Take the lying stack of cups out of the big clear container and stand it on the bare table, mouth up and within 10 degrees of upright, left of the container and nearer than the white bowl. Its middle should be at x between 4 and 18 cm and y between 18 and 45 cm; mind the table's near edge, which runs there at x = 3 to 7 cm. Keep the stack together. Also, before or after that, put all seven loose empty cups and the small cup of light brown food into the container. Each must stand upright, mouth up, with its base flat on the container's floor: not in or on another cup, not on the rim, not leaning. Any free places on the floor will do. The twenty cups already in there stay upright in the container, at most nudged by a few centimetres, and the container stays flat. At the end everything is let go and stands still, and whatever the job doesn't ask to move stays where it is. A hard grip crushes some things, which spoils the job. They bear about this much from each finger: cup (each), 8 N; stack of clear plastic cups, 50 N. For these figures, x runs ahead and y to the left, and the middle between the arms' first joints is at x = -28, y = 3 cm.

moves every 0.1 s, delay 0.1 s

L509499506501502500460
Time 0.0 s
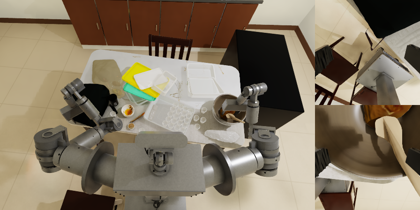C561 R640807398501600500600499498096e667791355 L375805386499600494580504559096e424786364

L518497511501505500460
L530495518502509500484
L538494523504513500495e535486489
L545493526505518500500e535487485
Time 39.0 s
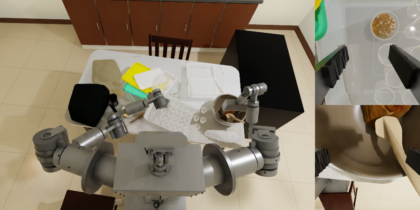C561 R640807398501600500600499498096e667791355 L510826424508598516591500458053e437767370

L475502488491498505500e489497510
L482501491495499503500e487500509
L490500497
hold
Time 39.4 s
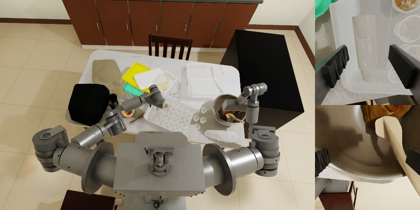C561 R640807398501600500600499498096e667791355 L502826420503600507592500460053e434766373

hold
hold
L500513500
L499525501
L499527500
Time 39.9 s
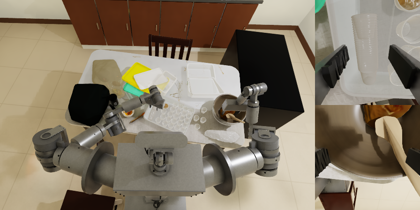C561 R640807398501600500600499498096e667791355 L502830421503600507592500460053e433767372

L500526499
L502520498
L503516498
L502512499
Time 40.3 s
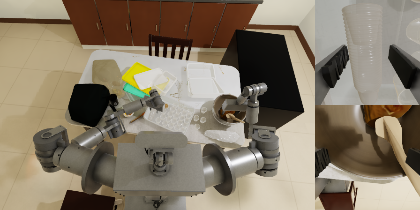C561 R640807398501600500600499498096e667791355 L502840420503600507592500460053e434769370

L501508499
L501504499500500500482e498498503
L500501500500500500482e497498504
L499500501500499500493
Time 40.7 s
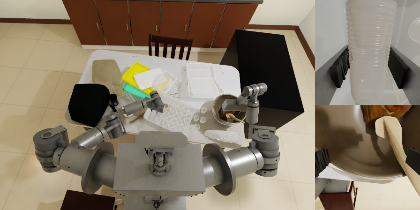C561 R640807398501600500600499498096e667791355 L503843420503600507592500460041e435769370

L500500500500500500494
L500500500500500500494
L500500500500500500495
L501491499500500500505
L502482498
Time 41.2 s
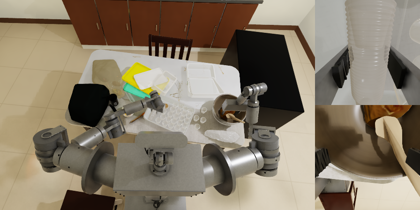C561 R640807398501600500600499498096e667791355 L503842420503600507592500460040e434769370

L503471497
L503464495
L503468496
L503474497
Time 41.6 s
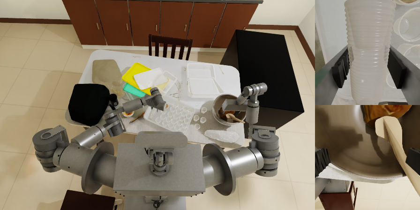C561 R640807398501600500600499498096e667791355 L504830418502600507592500460040e434767372

L502487499
L501497500
hold
hold
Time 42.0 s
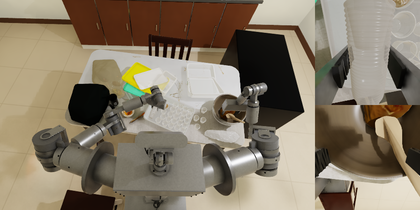C561 R640807398501600500600499498096e667791355 L504825417503600507592500460040e432767373

L491492496508499497500
L482484492517499494500
L477484489521499492500
L476481487524499490500
L477483486525499490500
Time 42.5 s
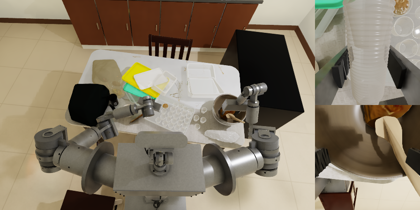C561 R640807398501600500600499498096e667791355 L497817415513593534593501462040e418780370

L477484485525499491500
L477486484524499491500
L477487483524499491500e460532466
L476489481524499492500e458531461
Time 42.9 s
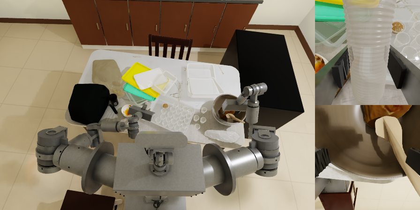C561 R640807398501600500600499498096e667791355 L486808408526566571594501465040e396796359

L476492479524499491500
L475494478524499491500
L474497477524499492500
L474503475525499492500e453511463
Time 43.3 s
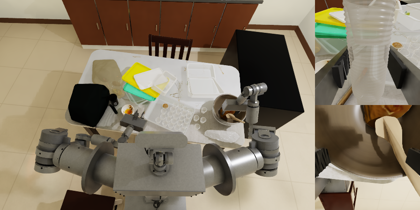C561 R640807398501600500600499498096e667791355 L477803401531535589594500467040e379804347

L473507475525499492500e458508464
L476520478520499493500
L481529482516500494500
L490530490509500498500
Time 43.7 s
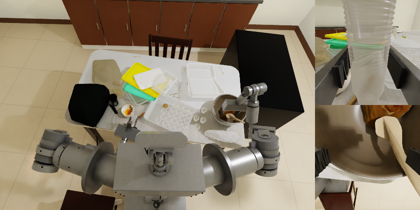C561 R640807398501600500600499498096e667791355 L466808391532498595595498468040e364806336

L497531498
L500524500
L500518499
L500513499
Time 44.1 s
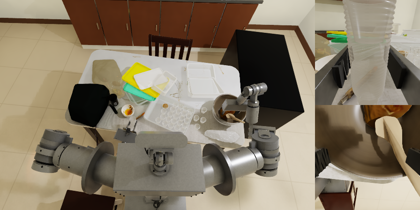C561 R640807398501600500600499498096e667791355 L465821390532493595595499468040e364807334

L500509500
L500505500
hold
hold
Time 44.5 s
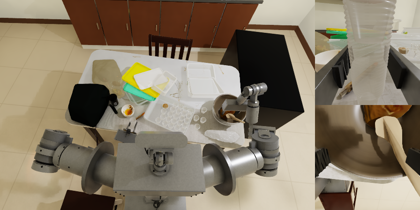C561 R640807398501600500600499498096e667791355 L464823390532493595595499468040e364807334

hold
L500501500
L500502500
L500502499
hold
